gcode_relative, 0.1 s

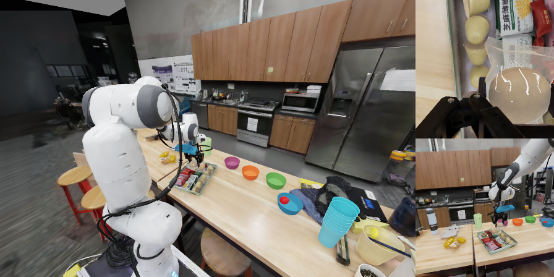R 460 158 141, -3 -2 -100, -6 100 -2, 59. Camera -127 -335 701, 75 49 -44, 52 -85 -5

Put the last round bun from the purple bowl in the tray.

G91 G1 X-3.5 Y2.1 Z-13.5 A-0.1 B-0.1 C0.7 S19.6
